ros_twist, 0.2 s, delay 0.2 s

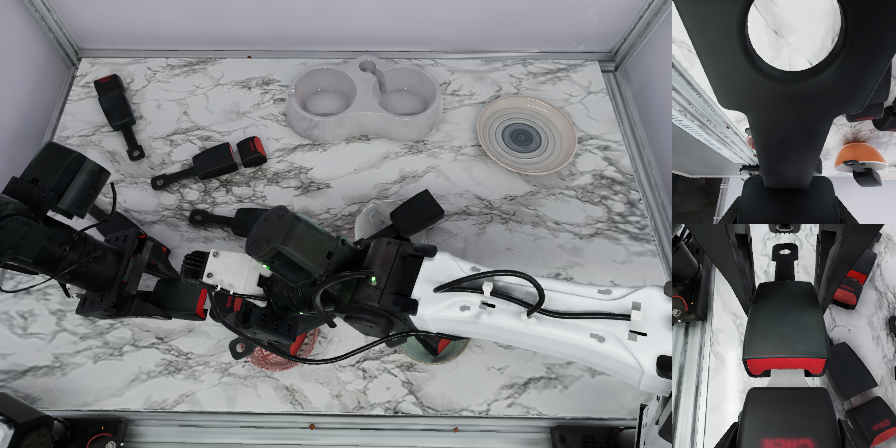R 167 129 157, 6 75 -66, 99 -11 -4, 53. L 176 223 149, -9 -55 -83, 99 -11 -4, 48. Camera 1 -6 720, 44 2 -90, 1 -100 -1

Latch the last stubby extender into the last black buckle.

right_twist: {linear: {x: -0.026, y: 0.109, z: 0.067}, angular: {x: 0.34, y: -0.02, z: 0.07}}
right_gripper: {position: 0.012}
left_twist: {linear: {x: 0.032, y: -0.087, z: 0.084}, angular: {x: -0.45, y: -0.23, z: -0.13}}
left_gripper: {position: 0.005}
